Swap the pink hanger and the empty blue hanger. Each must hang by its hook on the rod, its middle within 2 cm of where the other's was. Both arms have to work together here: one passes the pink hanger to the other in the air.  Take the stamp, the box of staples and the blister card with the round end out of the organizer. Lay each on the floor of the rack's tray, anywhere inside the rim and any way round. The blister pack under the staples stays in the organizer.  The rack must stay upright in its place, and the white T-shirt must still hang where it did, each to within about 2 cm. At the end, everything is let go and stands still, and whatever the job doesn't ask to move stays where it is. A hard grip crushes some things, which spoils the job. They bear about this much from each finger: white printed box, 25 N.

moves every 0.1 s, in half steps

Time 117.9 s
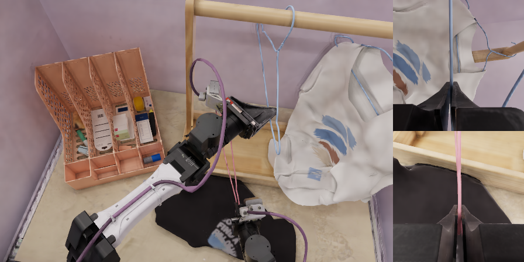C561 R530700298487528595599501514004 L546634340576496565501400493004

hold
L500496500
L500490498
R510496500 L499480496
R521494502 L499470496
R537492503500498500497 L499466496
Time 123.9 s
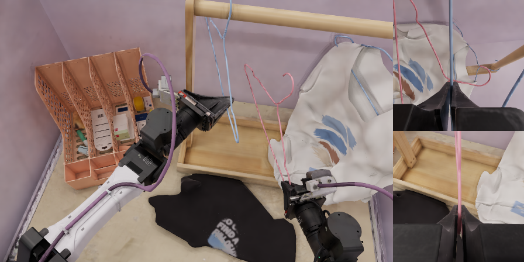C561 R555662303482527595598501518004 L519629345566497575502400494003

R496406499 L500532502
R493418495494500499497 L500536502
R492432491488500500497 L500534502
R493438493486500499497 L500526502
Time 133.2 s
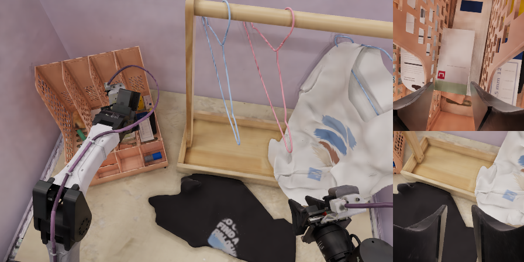C561 R556646288482531594598502518035 L434703366465575556591515538050

L479504494
L487498496499502496500
L489500496497504494500
L493502493496506491500
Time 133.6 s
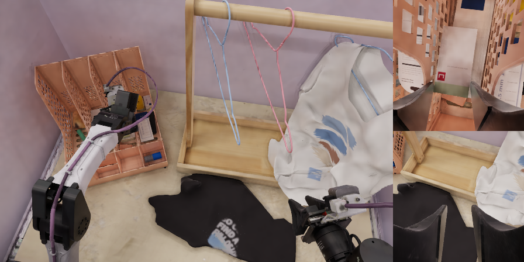C561 R556646288482531594598502518035 L433705366466576556592513537050

L495506493496508489500
L494504491496506491500
L492498491495504495500
L494496491497506494500
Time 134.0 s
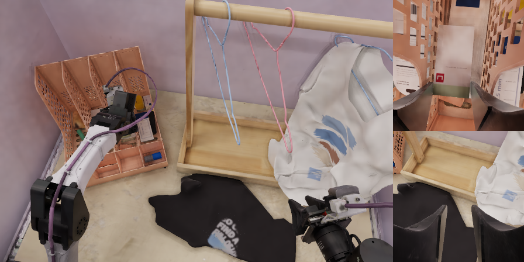C561 R556646288482531594598502518035 L434706366470577556593510535050

L496494491499508492500
L502492491500512488500
L506490491501514484500
L507490493501514484500
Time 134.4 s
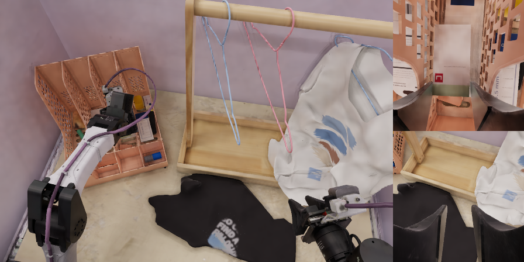C561 R556646288482531594598502518035 L434706366476578558595506532049

L509488492501514484500
L505488493500512490500
L503488493501508492500
L501488494499506496500
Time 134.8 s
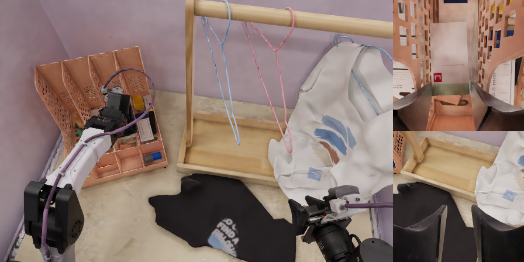C561 R556646288482531594598502518035 L435707366481579559596502529049

L501486494499506496500
L501486494499504496500
L499488494
L499486494
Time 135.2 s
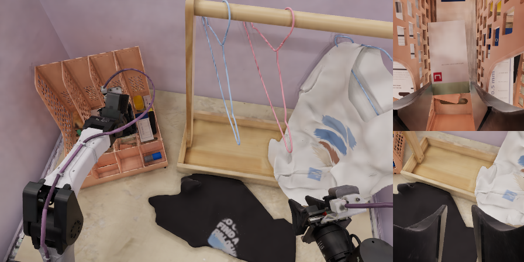C561 R556646288482531594598502518035 L435706366483579559596500527049

L497488496
L498490498
L498492500
L500494500
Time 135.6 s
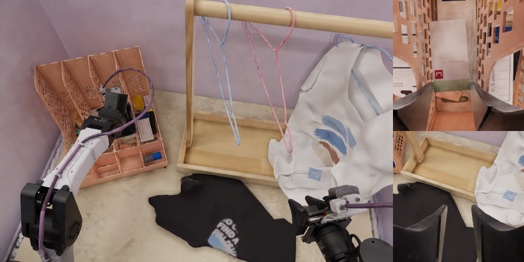C561 R556646288482531594598502518035 L435705365484580559596500527050

L500496502
L500496502
L500496502
L500496502
L500496502
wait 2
L500496502
hold
L500496502
L500496502
hold
L500498502502500500460
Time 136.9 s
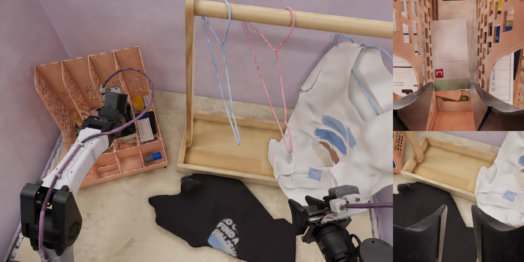C561 R556646288482531594598502518035 L435705365484580558596500527046

L500498502502500500460
L503498504502502500460
L503498504502502500460
L503498504502502500460
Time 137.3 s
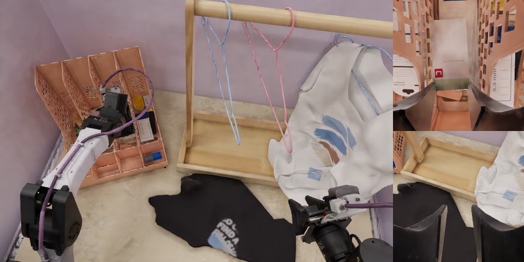C561 R556646288482530594598502518035 L435705365483580558596501527041

L503498504
L503498504
L503498504
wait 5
L502488502
L504478497
L506460489
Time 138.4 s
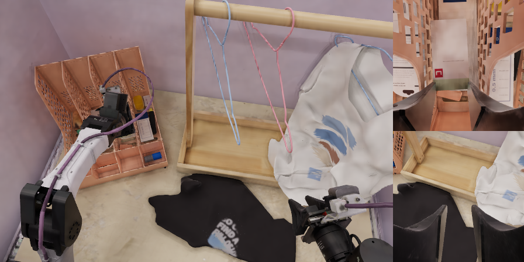C561 R556646288482530594598502518035 L435705365483579559596501527041

L507442480504500499490
L511426459506498501490
L520418441511498502490
L527422416511500504490
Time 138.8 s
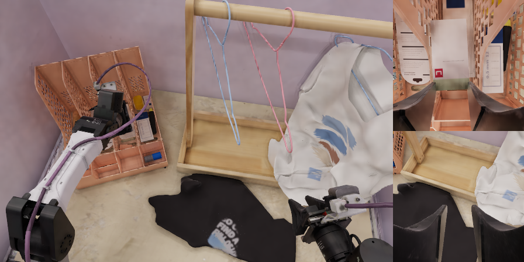C561 R556646288482530594598502518035 L435694362483576563596499527041

L531434403513500506490
L532442400518500507490
L533442404526500507490
L547454424530506507490
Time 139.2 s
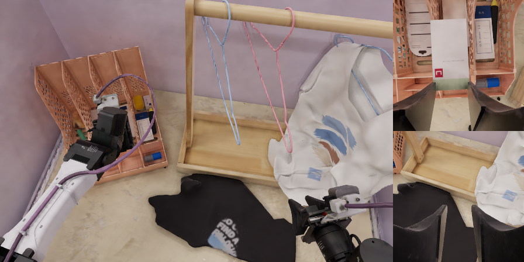C561 R556646288482530594598502518035 L441681342484569571598500521041

L559464444534510506490
L548482475527508503490
L558502495525512503490
L567514508523518504490
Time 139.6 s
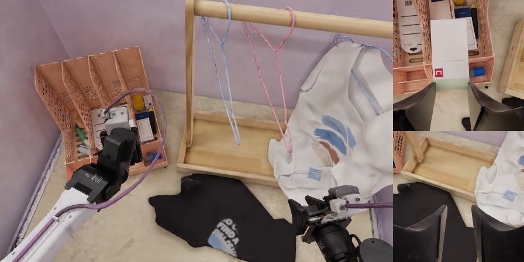C561 R556646288482530594598502518035 L449676336489559580599498515041

L567516508521518504490
L582516503521524502490
L584512503523524502490
L582514501522524500490
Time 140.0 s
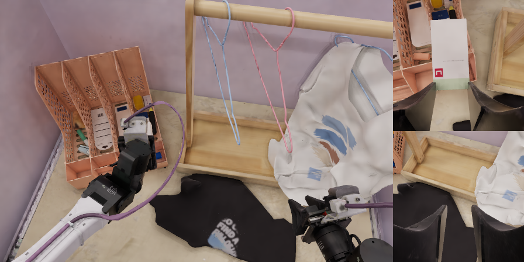C561 R556646288482530594598502518035 L462680334500551586600499500041

L586520494518524501490
L588524492516524499490
L592530489516526497490
L568532494510518498490
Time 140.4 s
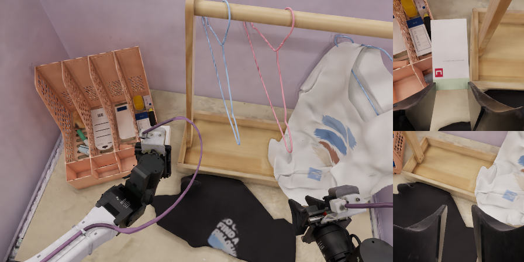C561 R556646288482530594598502518035 L472680331511544589599499488041

L570542493506520501490
L576550492506522501490
L592558483506528501490
L576558484502524502490
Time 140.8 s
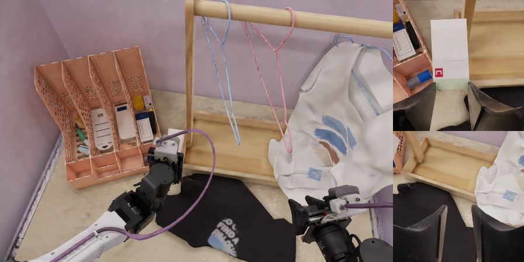C561 R556646288482530594598502518035 L483683329521539590597499477041

L580554491502524502490
L585548498504524499490
L591550499504526499490
L599550516500528500490
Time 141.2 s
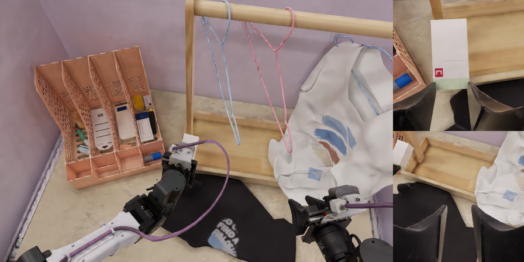C561 R556646288482530594598502518035 L493689327529538588595501468041

L598536537500526498490
L595522554501522496490
L591520562499520496490
L583530566496520501490
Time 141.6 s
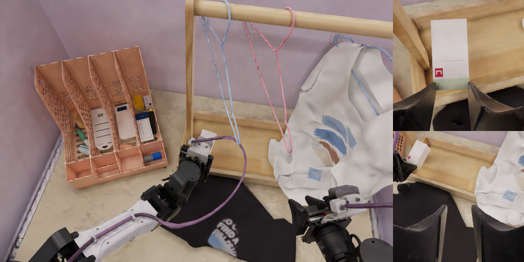C561 R556646288482530594598502518035 L506691334538537585591500459041

L578538569492518503490
L562558570481514510490
L549578566472512515490
L539586556469510518490
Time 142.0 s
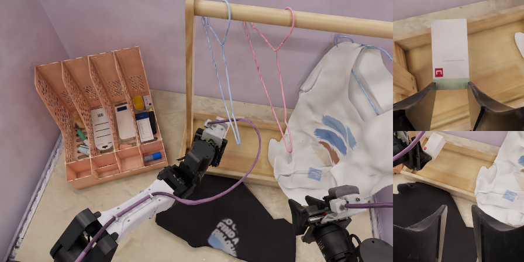C561 R556646288482530594598502518035 L516691346542539582589499455041

L529598546463508521490
L519606535461506521490
L516606530461506521490
L507596515467504518490
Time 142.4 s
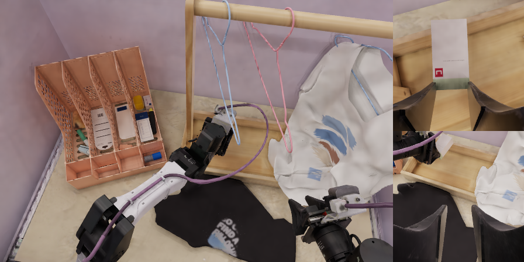C561 R556646288482530594598502518035 L520698355540551576588500453041

L499594508466502516490
L498588502470502516490
L501580504472502513490
L496578503474500511490
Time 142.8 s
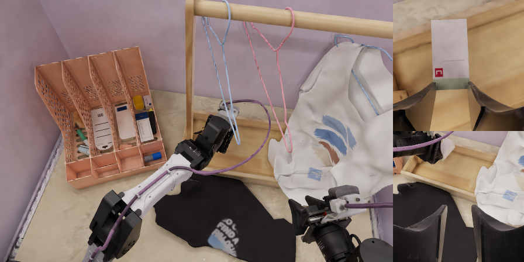C561 R556646288482530594598502518035 L521703357538559571588501452041

L494576501476500511490
L494574499477500508490
L494574499477500508490
L496572499477500508490
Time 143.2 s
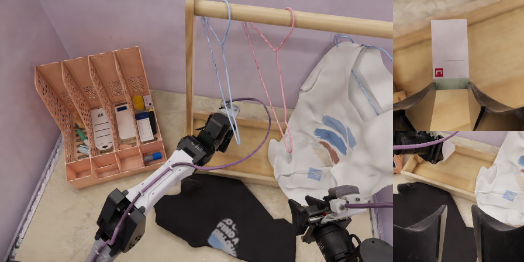C561 R556646288482530594598502518035 L521706358536564568588502452041

L495568497479500506490
L495562493483498505490
L492560489485498505490
L495554493486498503490
